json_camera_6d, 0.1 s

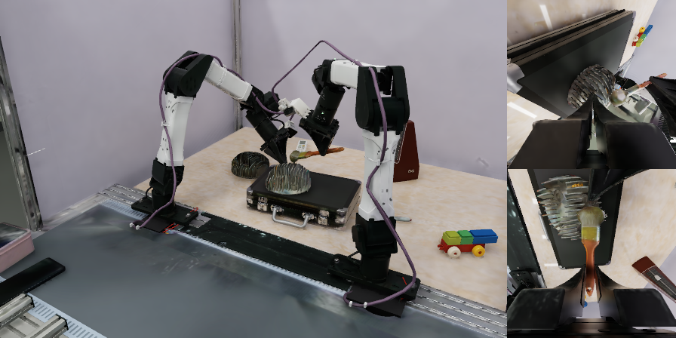R 196 -56 1259, -25 74 63, 43 -50 76, 18. L 97 -22 1355, 63 78 -3, 60 -52 -61, 0. Camera 670, 0 -91 -42
{"right": {"position": [0.196, -0.056, 1.259], "rotation": [-0.869, -0.456, 0.192, 0.428, -0.497, 0.755], "gripper": 0.018}, "left": {"position": [0.097, -0.022, 1.355], "rotation": [0.489, -0.361, 0.794, 0.605, -0.516, -0.607], "gripper": 0.000}}

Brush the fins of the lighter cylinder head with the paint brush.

{"right": {"position": [0.191, -0.025, 1.221], "rotation": [-0.875, -0.415, 0.248, 0.433, -0.444, 0.784], "gripper": 0.000}, "left": {"position": [0.091, -0.011, 1.360], "rotation": [0.488, -0.355, 0.797, 0.636, -0.481, -0.603], "gripper": 0.000}}
